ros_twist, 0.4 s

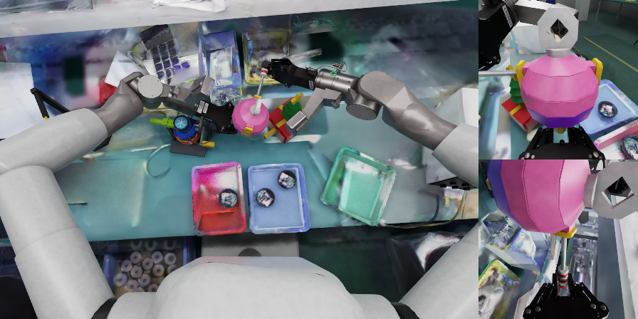R 549 -46 266, 49 83 -27, 7 27 96, 16. L 425 17 177, -24 -90 -36, -97 26 0, 20. Camera 138 3 855, 27 4 -96, 1 -100 -4

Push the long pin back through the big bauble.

right_twist: {linear: {x: -0.016, y: 0.004, z: 0.000}, angular: {x: 0.00, y: 0.00, z: 0.00}}
right_gripper: {position: 0.000}
left_twist: {linear: {x: 0.000, y: 0.000, z: 0.000}, angular: {x: 0.00, y: 0.00, z: 0.00}}
left_gripper: {position: 0.000}
